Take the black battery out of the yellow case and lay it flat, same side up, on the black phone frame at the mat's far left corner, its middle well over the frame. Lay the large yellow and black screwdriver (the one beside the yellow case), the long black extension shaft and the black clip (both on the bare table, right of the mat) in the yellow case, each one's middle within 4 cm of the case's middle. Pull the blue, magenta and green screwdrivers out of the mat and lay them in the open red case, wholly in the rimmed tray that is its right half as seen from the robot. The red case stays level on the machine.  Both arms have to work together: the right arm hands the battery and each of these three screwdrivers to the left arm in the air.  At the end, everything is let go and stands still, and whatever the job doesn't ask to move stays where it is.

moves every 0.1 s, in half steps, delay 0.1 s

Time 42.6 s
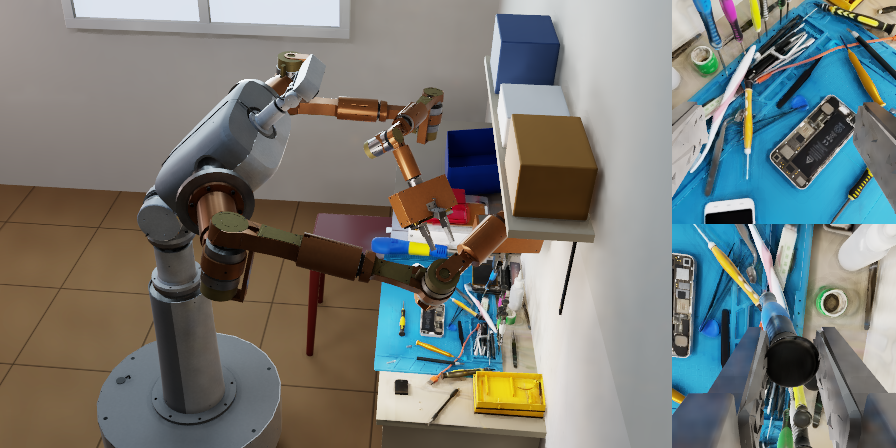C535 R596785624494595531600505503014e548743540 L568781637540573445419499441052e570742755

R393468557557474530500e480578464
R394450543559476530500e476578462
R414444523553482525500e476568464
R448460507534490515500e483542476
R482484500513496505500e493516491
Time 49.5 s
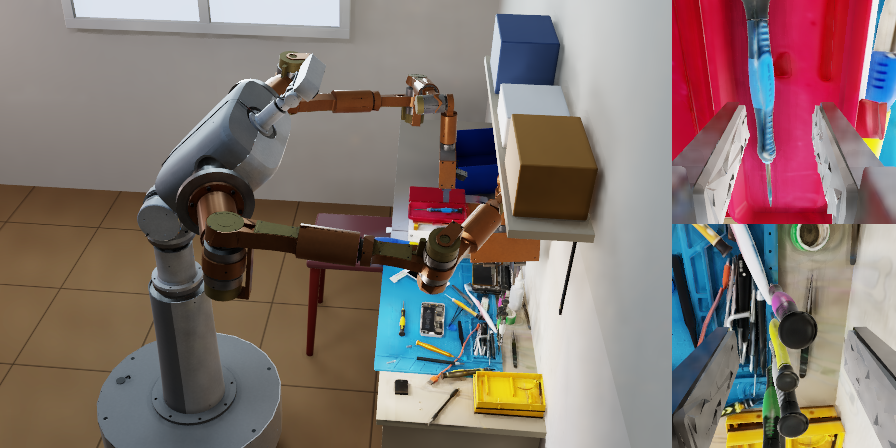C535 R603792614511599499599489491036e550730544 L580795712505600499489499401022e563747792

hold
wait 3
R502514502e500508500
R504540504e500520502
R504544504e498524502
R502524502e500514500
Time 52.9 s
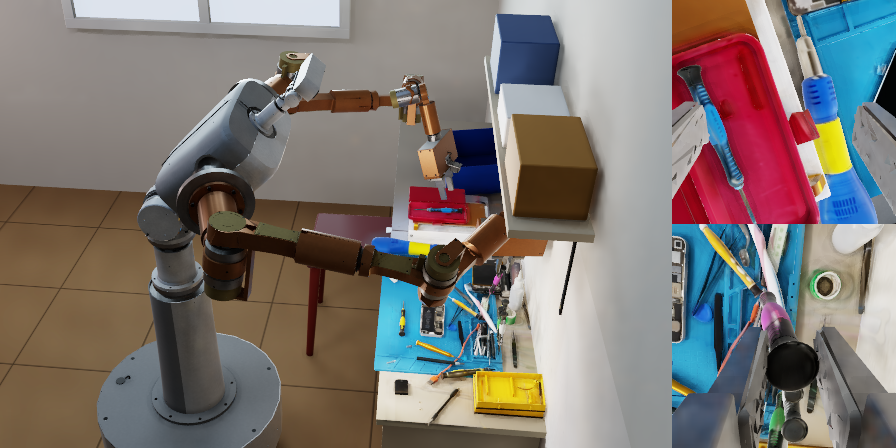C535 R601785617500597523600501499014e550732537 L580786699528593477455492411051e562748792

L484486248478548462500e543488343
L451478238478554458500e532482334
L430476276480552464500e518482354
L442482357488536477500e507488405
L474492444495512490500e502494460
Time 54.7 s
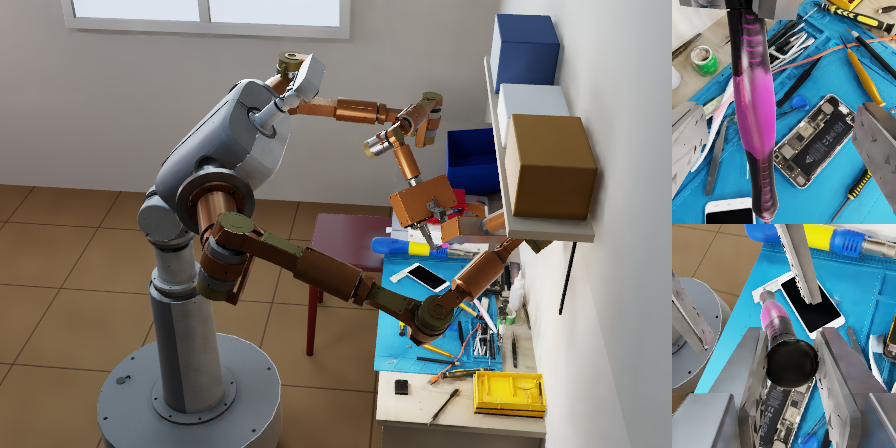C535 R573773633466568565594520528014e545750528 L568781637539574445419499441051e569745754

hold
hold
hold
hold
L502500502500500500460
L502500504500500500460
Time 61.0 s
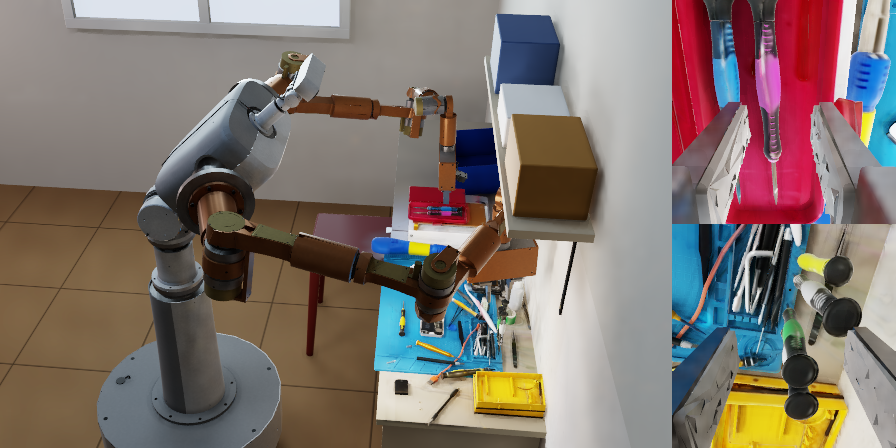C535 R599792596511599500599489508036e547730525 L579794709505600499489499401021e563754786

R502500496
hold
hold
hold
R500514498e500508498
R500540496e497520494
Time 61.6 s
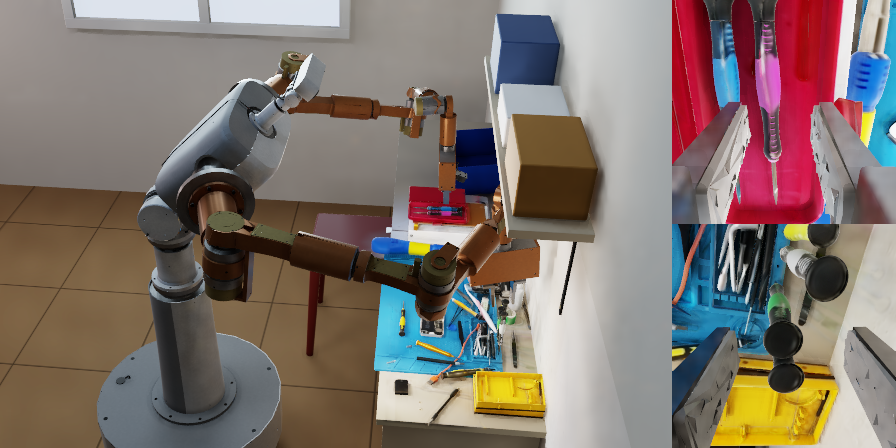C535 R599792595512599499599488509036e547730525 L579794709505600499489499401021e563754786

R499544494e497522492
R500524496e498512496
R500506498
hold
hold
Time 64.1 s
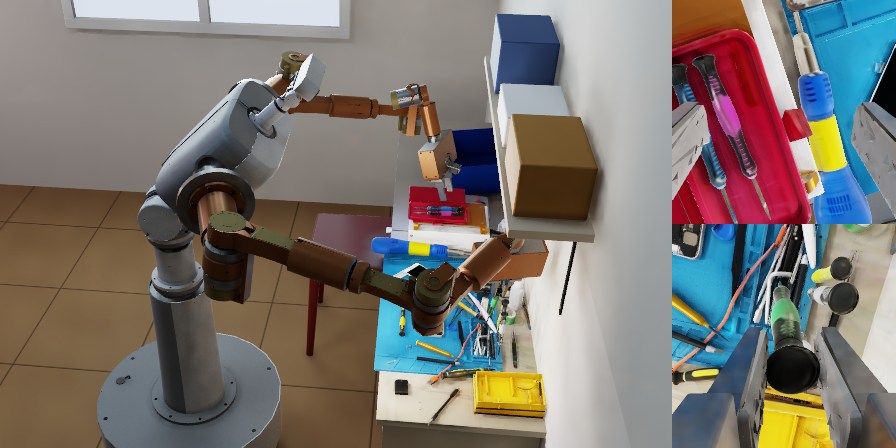C535 R595785596498597522599500512015e545731517 L578785702525595481458493409050e562755786

hold
L503498470497506494500e505500485
L508498397490518483500e517498444
L504496315481534472500e528494399
L483488263476548462500e530490369
L456478255478554458500e523486359
L437476289480550462500e512484374
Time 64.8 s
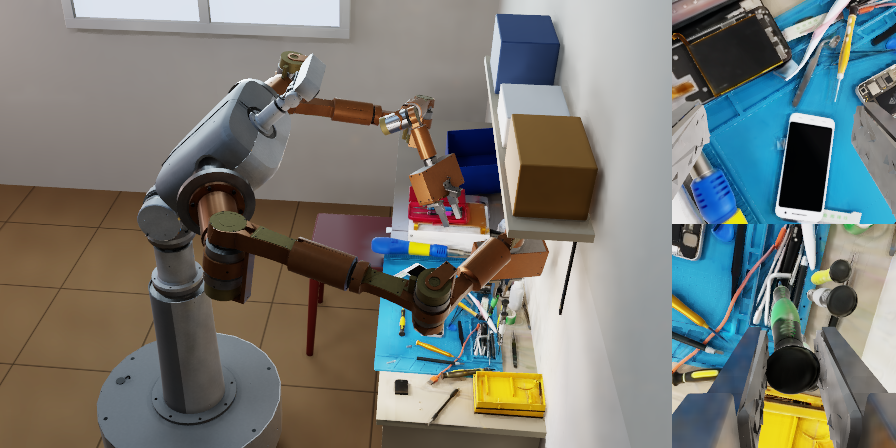C535 R595785596498597522599500512015e545731517 L575783655539581455429495429050e566754768

L447482367488534475500e504488419
L477492450495514490500e501494468
L497498490
L500498500
hold
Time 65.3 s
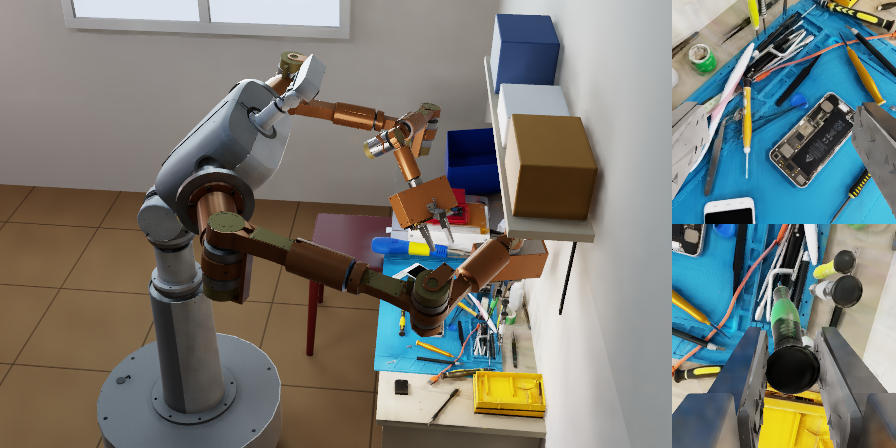C535 R595785595498597522599500511015e544733517 L568782637539574445419499442050e568752753

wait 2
R487498528511498505500e501512506
R452490595532492519500e504542524
R415474653554486533500e506572542
R399452671566484539500e503590550
R410438640562488538500e496586543
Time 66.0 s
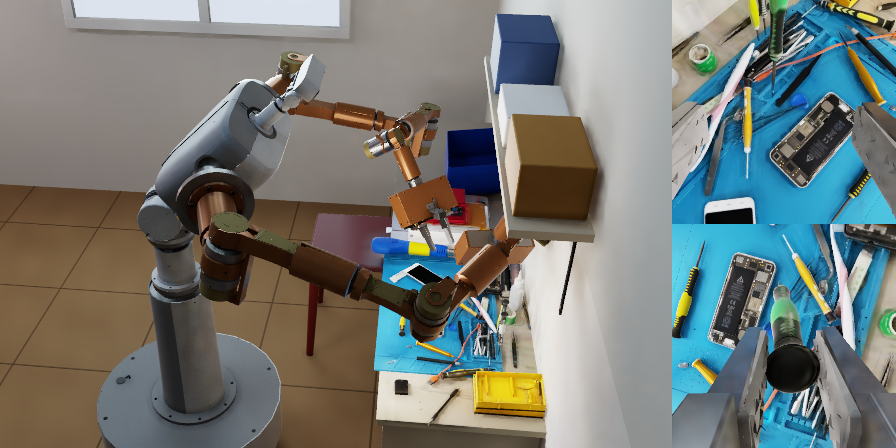C535 R580779622476581553596515522015e545742522 L568782637539574445419499442050e568752753

R444450584543492526500e495558529
R479480532517496510500e497524512
R495496507
hold
hold
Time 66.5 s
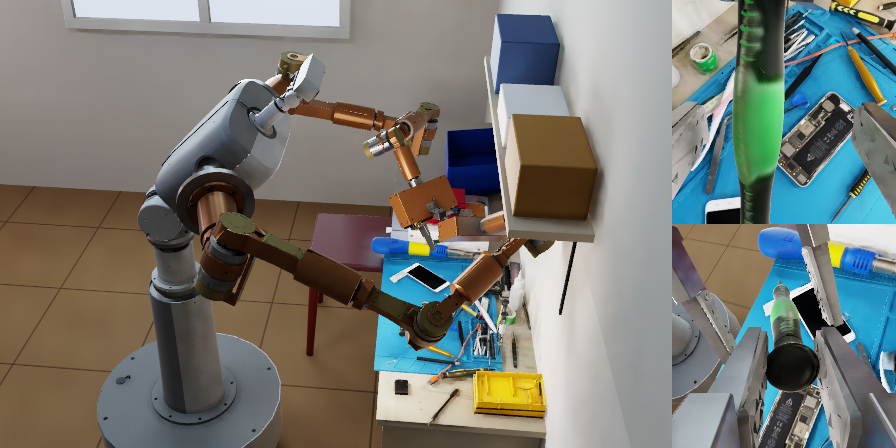C535 R572773634465567566593521529015e545752528 L568782637539574445419499441050e568752753

hold
L502500502500500500460
L504500504500500500460
L504500504500498500477
L504498502500500500493
L504498504
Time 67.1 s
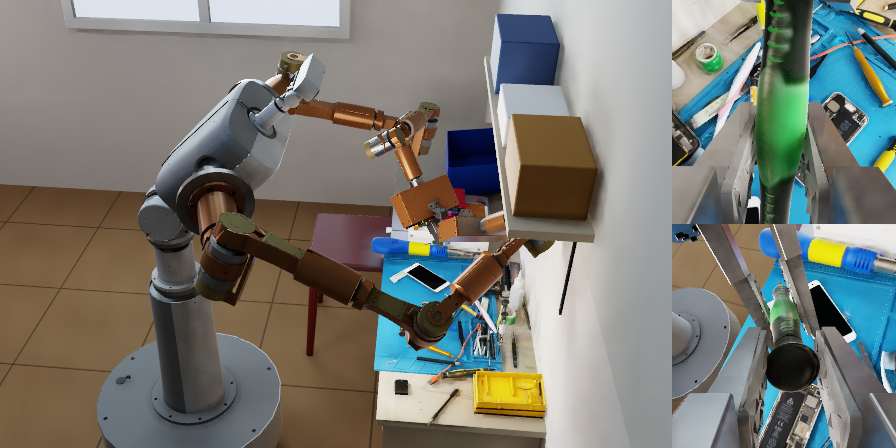C535 R572773634464567565593521530015e545752528 L570782638540574445419500441013e568753754

L504498504e496516498
L502498502e494518497
L500500500500498500505
hold
hold
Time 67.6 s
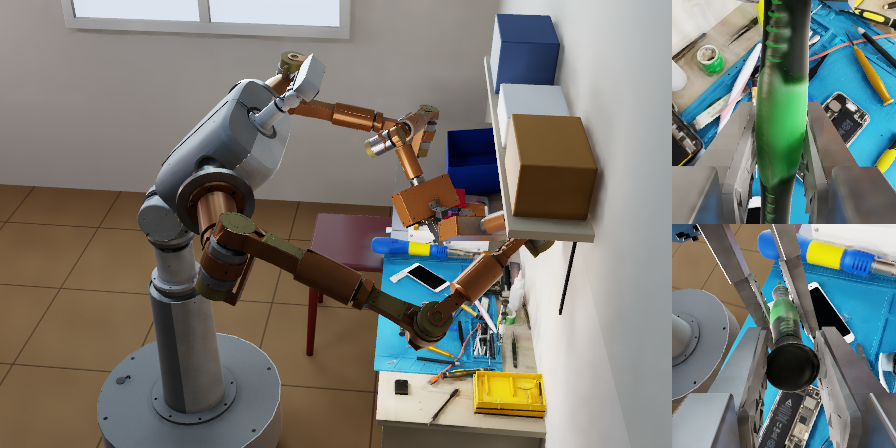C535 R572773634465566566593520530015e545752528 L570781638540574445419500442012e567754754

hold
hold
R500498502500500500516
R500498500500500500516
R505468491500500500505
R511436485
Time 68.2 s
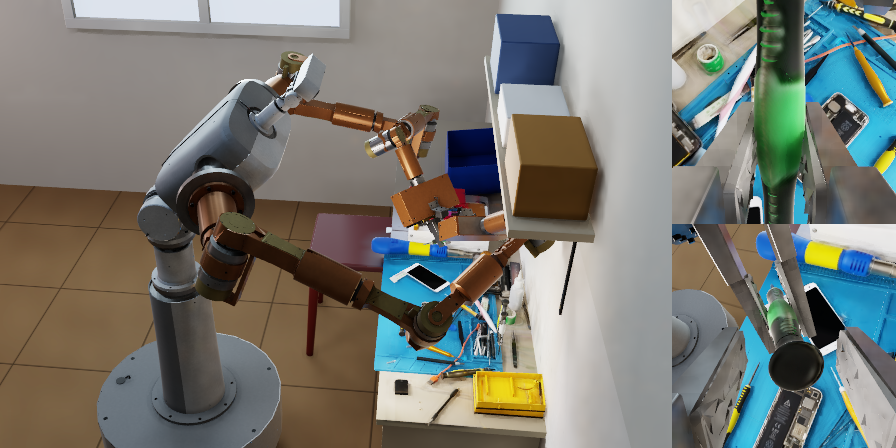C535 R572771633464567565593521530030e545751528 L570781638540574445419500441012e567754754

R507454491
R502486498
hold
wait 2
L510504515503494506500e501500508
L534520557510478517500e501498526
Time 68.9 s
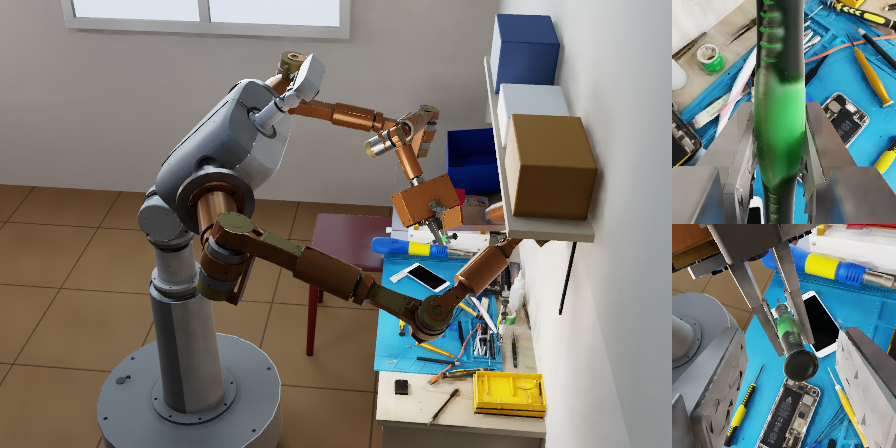C535 R574764632465566567594520529030e546747528 L571782639539575446420499440012e567754756

L553536609517460528500e501496548
L558544655522446540500e499496566
L547542682527438547500e496494577
L526530692529436549500e494492579
L503514685527442549500e490492577
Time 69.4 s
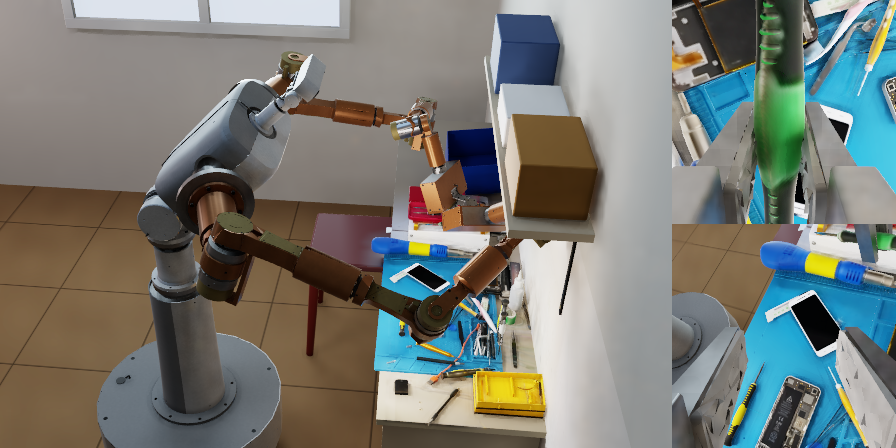C535 R574764632465566567594520529030e546747527 L582791674528594479455493411012e567754768

L486500660523452544500e489494569
L480492623517464532500e490494555
L485492572510480519500e494496535
L495496527503492508500e497498514
L499498506
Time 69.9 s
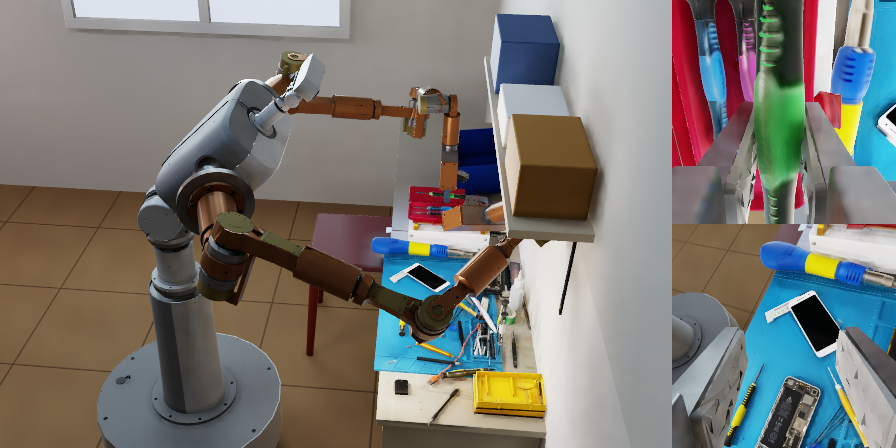C535 R574764632465566566594520529030e546747528 L579792707502600500489500401012e564753783

hold
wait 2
L502528500e494514505
L502582500499500494500e481542516
L498594502501500494500e478548520
L494550505e489524511
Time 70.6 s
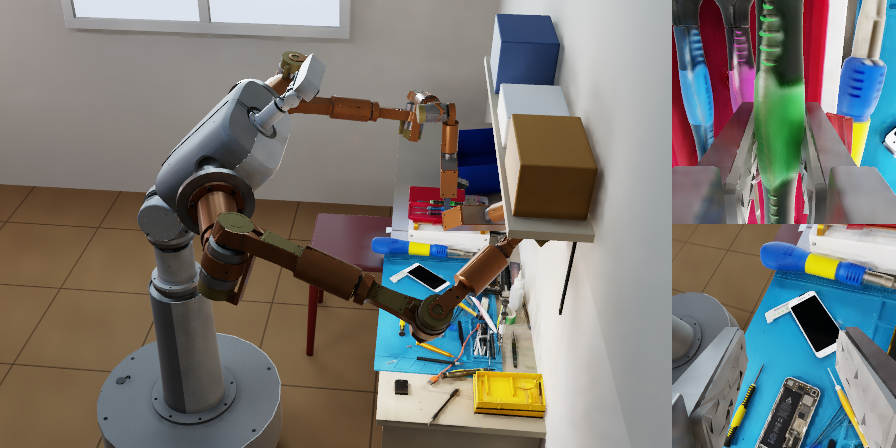C535 R574764632465566566594520529030e546747528 L579804707504600500489500401012e563757784

L496512502
hold
hold
hold
L500498500500500500514
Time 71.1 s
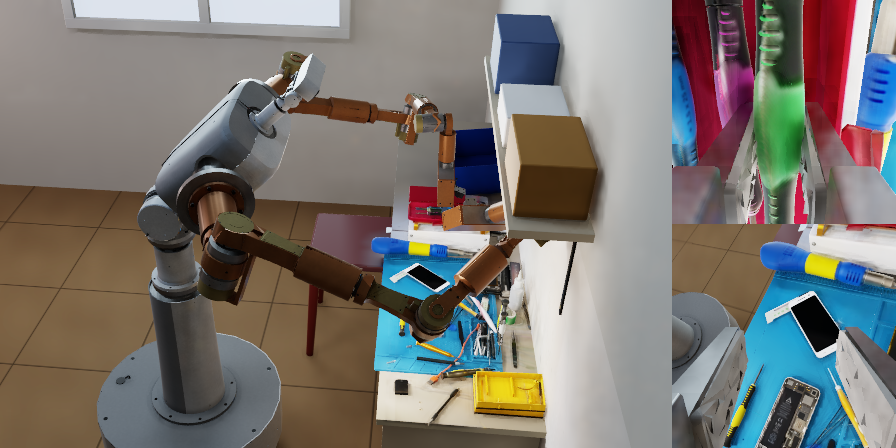C535 R574764633465566566594520529030e546747528 L579805707504600500489500401012e562759785

L500498500500500500510
L497454494
L495410488
L481396486
L465400489
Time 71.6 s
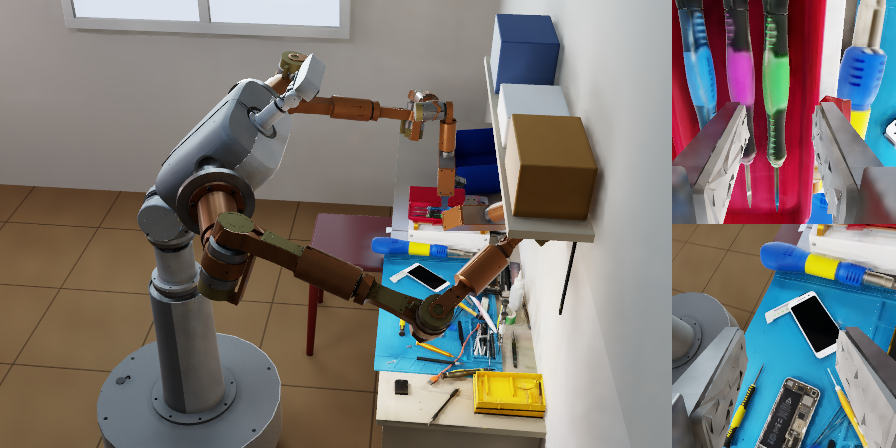C535 R574764633465566566593520529030e546747528 L577794706504600500490501401022e564754783

L477442494
L496482498
hold
hold
R503510490496504500500e497502492
R506538463488512501500e489510469
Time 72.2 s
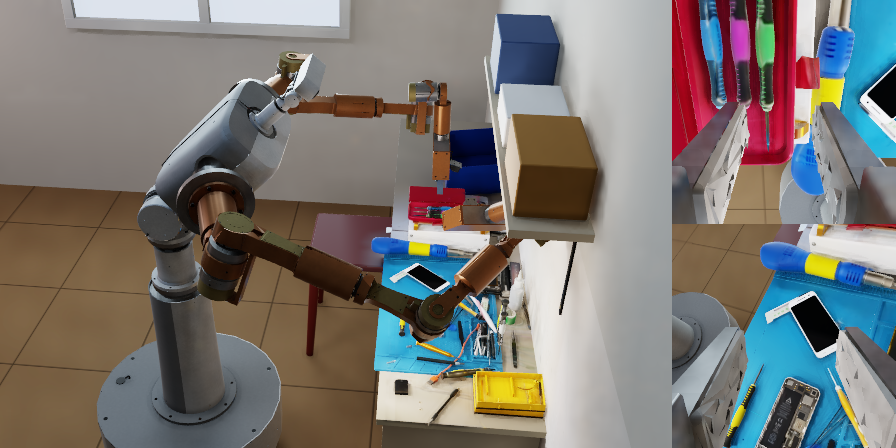C535 R574765632465566566594520529030e545748526 L574783705505600499489500401022e566748780

R507572427476522500500e478520440
R507602391464532502500e466524415
R503620361458540500500e454526398
R494628340454546498500e441524387
R485624325451550497500e430516382
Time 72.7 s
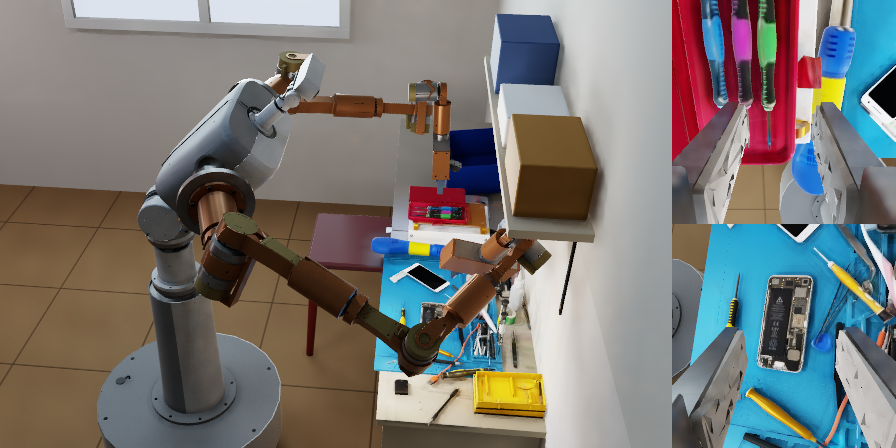C535 R575792602484586548596524489030e536752505 L574783705505600499489500401022e566748780

R475612322453550495500e425506387
R467596328457546492500e421496395
R463576343463540490500e425490409
R463554369469534489500e434486426
R468534403477524492500e451484447
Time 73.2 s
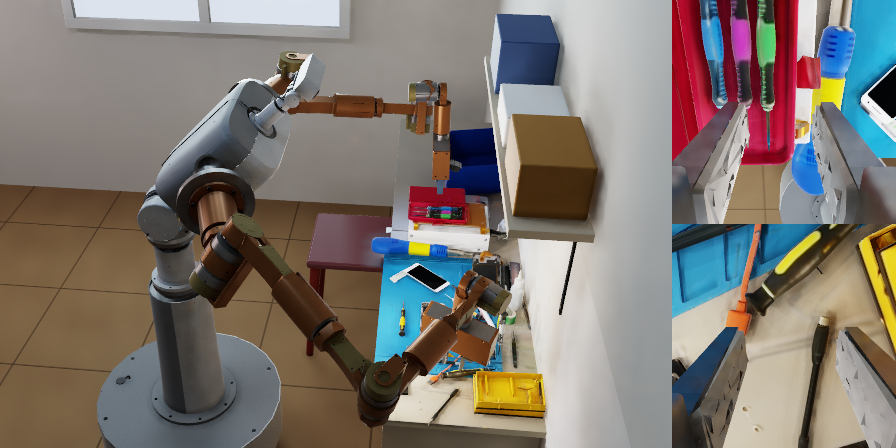C535 R568813563503598518585507448030e519753482 L574783705505600499489500401022e566748780

R480518444487512495500e471488469
R492506477496506498500e487496487
R497502494
hold
hold
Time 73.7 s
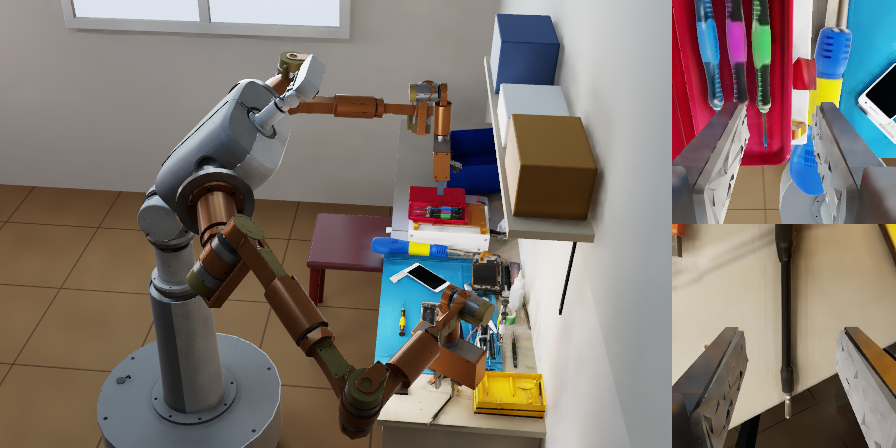C535 R563817551506599509580501440030e512752475 L574783704505600499489500401022e567748779

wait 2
R505524508e503512508
R510572519500498500500e506536517
R508584519e504542520
R499546510e501522510
R498510502
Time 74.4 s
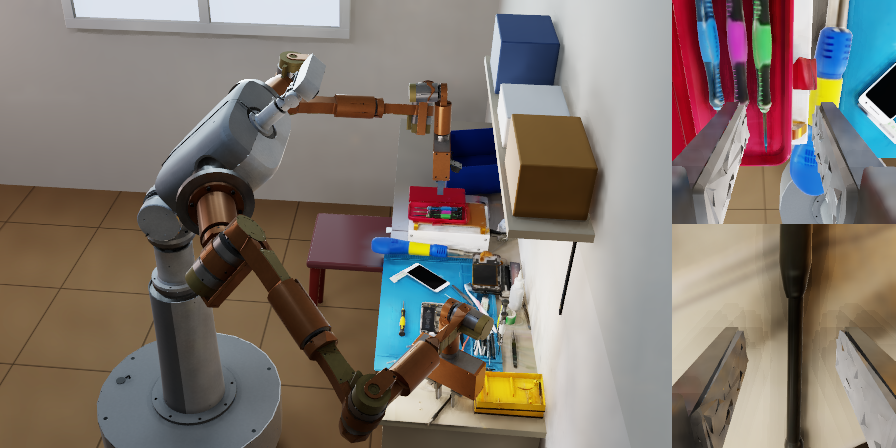C535 R564830555506599510580501441030e513757478 L574783704505600499489500401022e566748779

hold
hold
hold
R500500500500500500470
R500500500500500500470
R502500500500500500489
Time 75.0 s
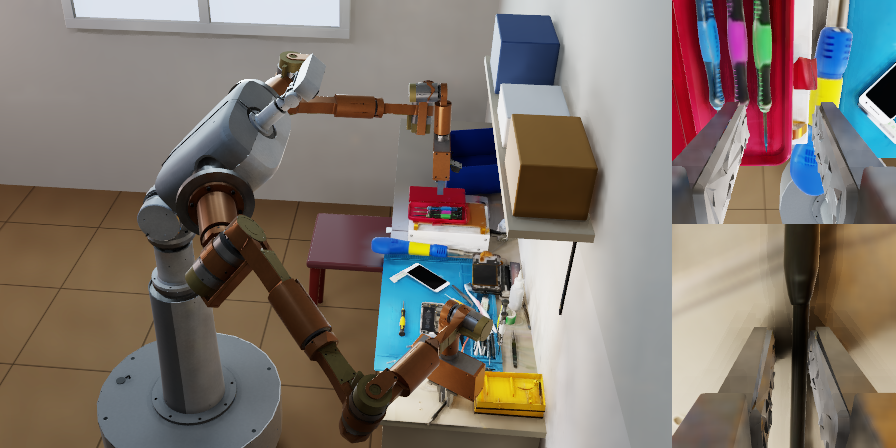C535 R565830555506599510580501440004e513757478 L574783704505600499489500401022e566748779

hold
hold
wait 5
R500486500
R500470500
R508438499500516498496
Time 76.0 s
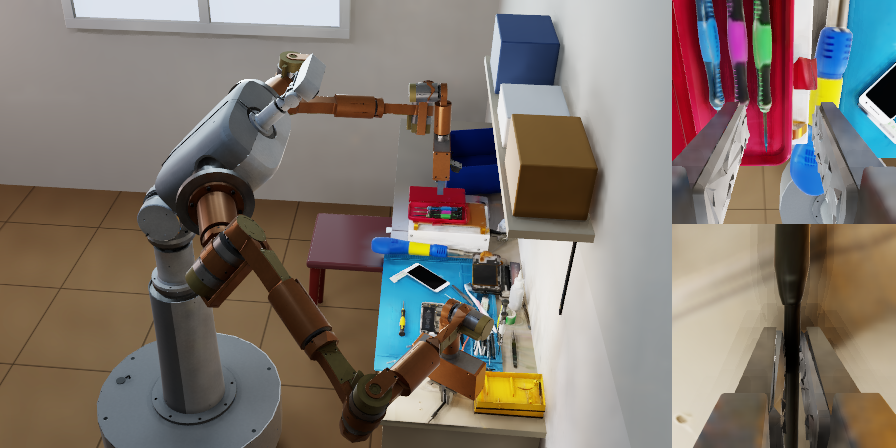C535 R565827555506599510580501441004e514756478 L574783704505600499489500401022e566748779

R516410500500532498496
R514440501500518500496
R506482501
hold
hold
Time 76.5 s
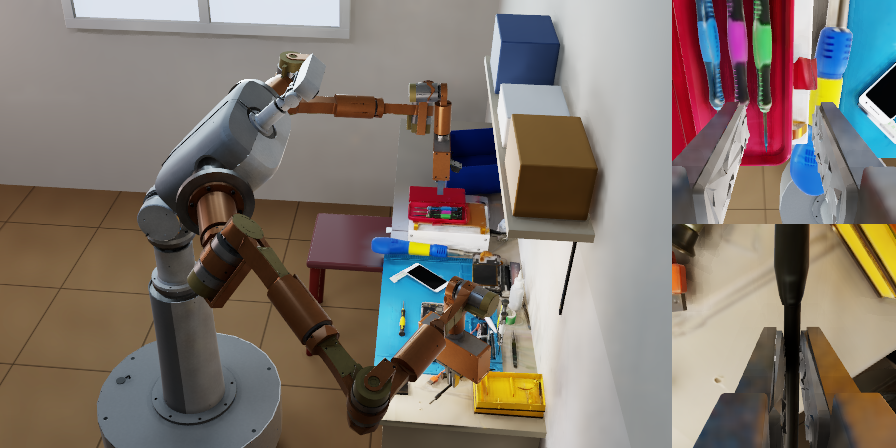C535 R567815555508599509572500430004e517753480 L574783704505600499489500401022e566748779

hold
R512500499500508500496e504500504
R544498498500526498496e516502516
R580492496500546498496e532504533
R604488493500560498496e543502546
R612486493500570500496e548498553
R606484491502570500496e548494557
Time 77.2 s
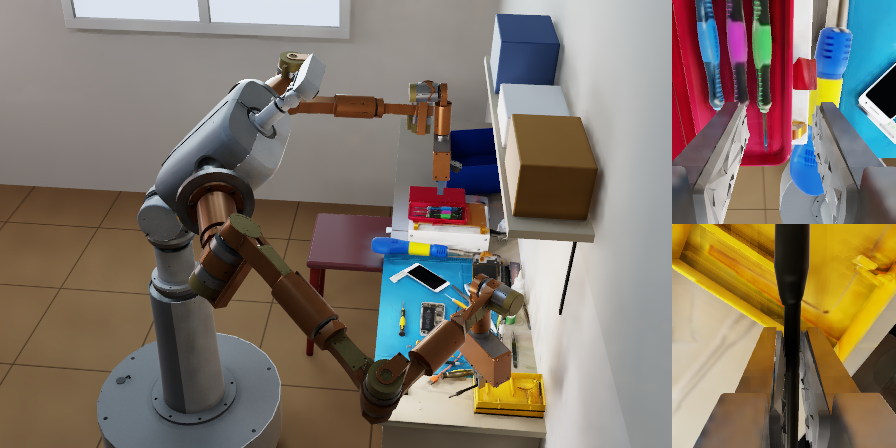C535 R585814553511599505539500408004e522753486 L574783704505600499489500401022e567748779

R590484493502564500496e544492552
R568488495500552500496e535492545
R540492500500530500496e523494530
R514496503500510500496e509498513
hold
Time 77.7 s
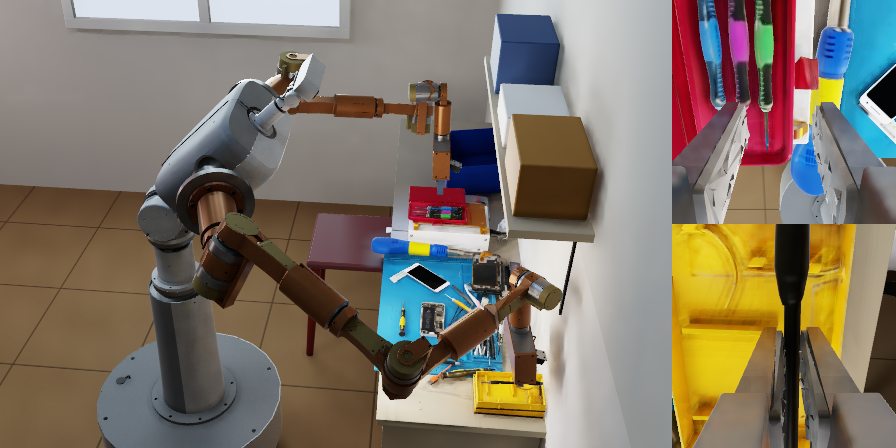C535 R603812552512599500496500400004e531752497 L574783704505600499489500401022e566748779

hold
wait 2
R502516498e498506502
R506548495e496518502
R503556494e494522503
R500530496e496512502
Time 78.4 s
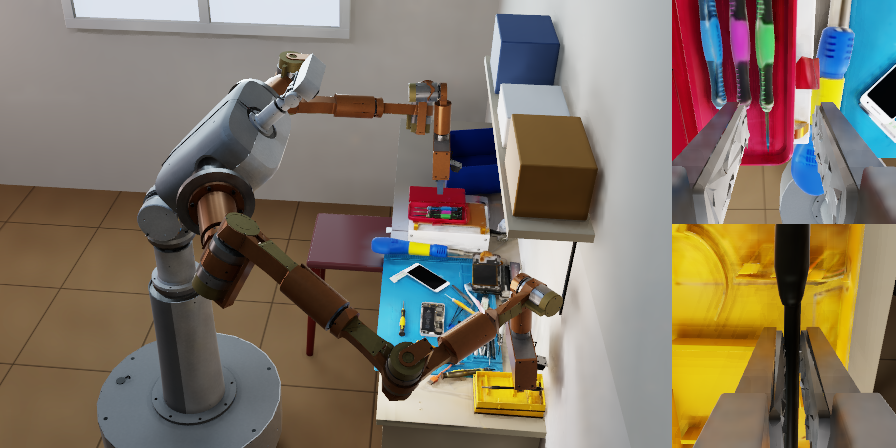C535 R603819551512599499495500400004e531753497 L574783704505600499489500401022e566748779

R500506500
hold
hold
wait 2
R496490500500500500525
R494478503500500500525
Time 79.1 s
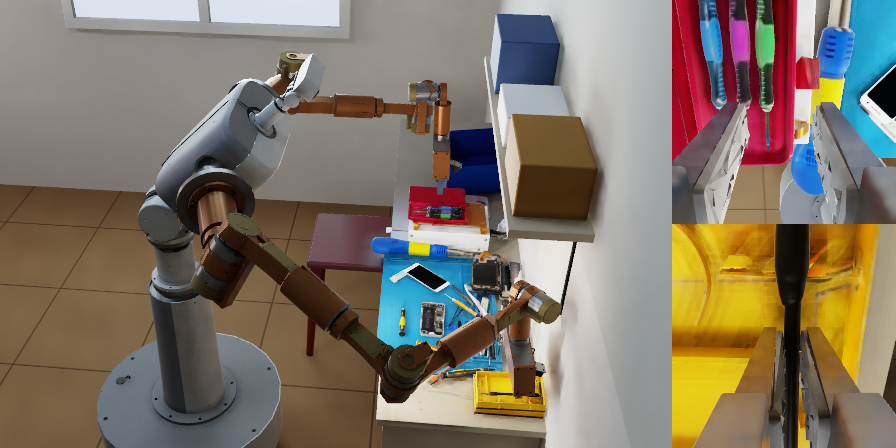C535 R603819551512599499495500400017e531754497 L574783704505600499489500401022e566748779

R490456503500500500512
R486436503
R492458503
R500488500
hold
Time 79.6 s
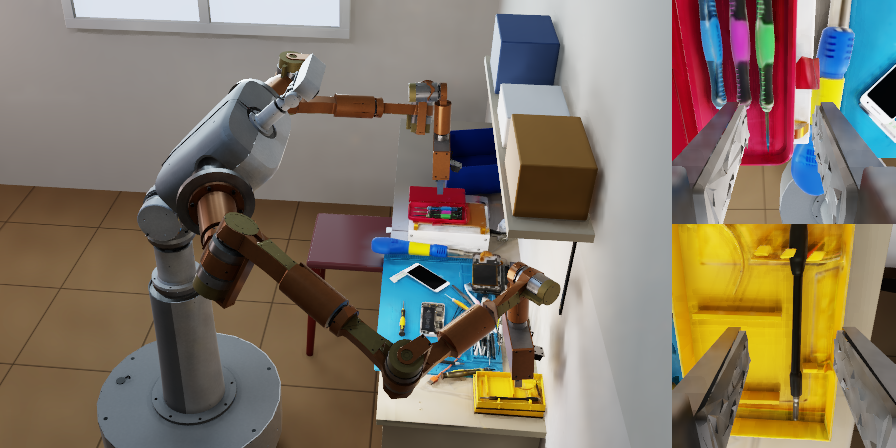C535 R601809552512599500496500400029e531751496 L574783704505600499489500401022e566748779

hold
R497500506500498498500e500498498
R486500519497492492500e495492490
R470504537496486484500e490486483
R451508551496480482500e487482475
R429512557498476484500e485480473
